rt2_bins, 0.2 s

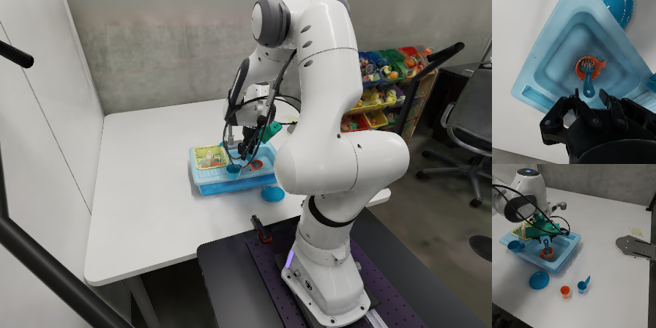R 599 -42 108, 12 9 -99, -58 82 1, 54. Camera -328 317 796, 75 -29 -59, -36 -93 0

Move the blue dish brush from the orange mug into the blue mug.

0 127 128 124 129 128 128 101
